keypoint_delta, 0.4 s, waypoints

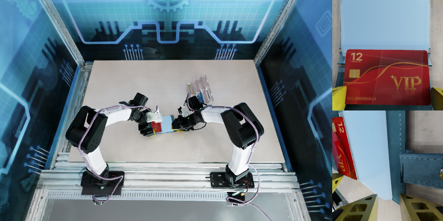R 37 934 419, -68 73 -7, 73 69 6, 22. L -86 931 441, 46 89 6, 14 0 -99, 84. Camera 953, -1 87 50, 100 1 0

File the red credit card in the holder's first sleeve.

R500501500505505499499498498 L499500501499500510501500489
